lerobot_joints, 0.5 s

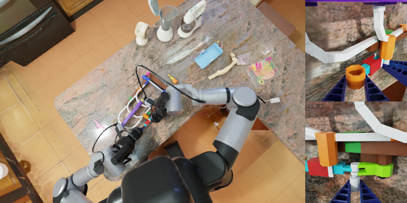R joints -66 -74 65 -125 -92 63 -51, 269 -126 35, -3 37 -93, 40 -85 -35, 14. L joints -34 44 -50 -143 38 74 -20, 246 -35 43, 29 -57 -77, 33 -69 64, 26. Camera 223 -84 960, 15 -7 -99, -43 -90 0
{"right_j1.pos": -65.8, "right_j2.pos": -74.1, "right_j3.pos": 65.1, "right_j4.pos": -124.5, "right_j5.pos": -92.3, "right_j6.pos": 62.9, "right_j7.pos": -51.0, "right_grip.pos": 13, "left_j1.pos": -34.4, "left_j2.pos": 43.5, "left_j3.pos": -50.0, "left_j4.pos": -142.6, "left_j5.pos": 37.7, "left_j6.pos": 73.7, "left_j7.pos": -19.9, "left_grip.pos": 25}

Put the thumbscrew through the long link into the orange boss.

{"right_j1.pos": -67.1, "right_j2.pos": -77.4, "right_j3.pos": 63.0, "right_j4.pos": -125.7, "right_j5.pos": -96.5, "right_j6.pos": 64.4, "right_j7.pos": -52.5, "right_grip.pos": 23, "left_j1.pos": -34.4, "left_j2.pos": 43.5, "left_j3.pos": -50.0, "left_j4.pos": -142.6, "left_j5.pos": 37.7, "left_j6.pos": 73.7, "left_j7.pos": -19.9, "left_grip.pos": 0}
